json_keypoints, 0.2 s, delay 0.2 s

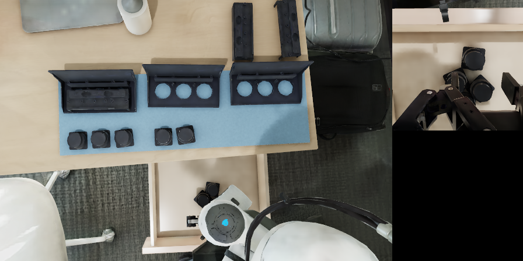R 328 165 -129, -18 2 -98, 20 98 -1, 57. Camera 525 199 793, 6 -6 -100, -24 -97 4
{"arm": {"points": [349.3, 162.0, -11.1, 320.0, 127.1, -128.6, 335.7, 202.8, -129.6]}}

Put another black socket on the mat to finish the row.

{"arm": {"points": [346.3, 164.8, -19.4, 318.5, 130.4, -137.5, 331.4, 206.5, -137.4]}}
